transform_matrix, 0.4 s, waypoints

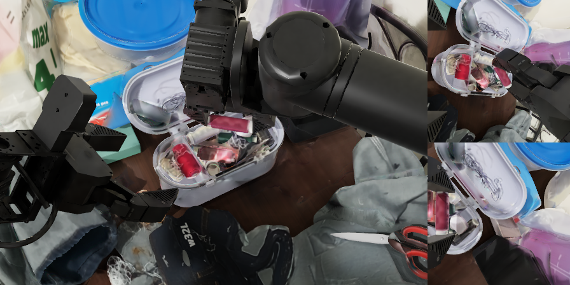R 612 -83 109, 33 -19 -92, -49 -87 0, 63. L 572 38 98, 27 -71 -64, -93 -36 0, 108. Camera 95 123 782, 57 -20 -79, -32 -95 0
right matrix: 0.804 -0.491 0.335 0.612 -0.452 -0.871 -0.192 -0.083 0.386 0.003 -0.923 0.109; gripper: 0.063
left matrix: 0.233 -0.933 0.275 0.572 -0.600 -0.360 -0.714 0.038 0.765 0.002 -0.644 0.098; gripper: 0.108

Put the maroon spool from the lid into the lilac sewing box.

right matrix: 0.783 -0.535 0.318 0.603 -0.496 -0.845 -0.201 -0.080 0.376 0.000 -0.927 0.080; gripper: 0.054
left matrix: 0.233 -0.933 0.275 0.572 -0.600 -0.361 -0.714 0.038 0.765 0.002 -0.644 0.098
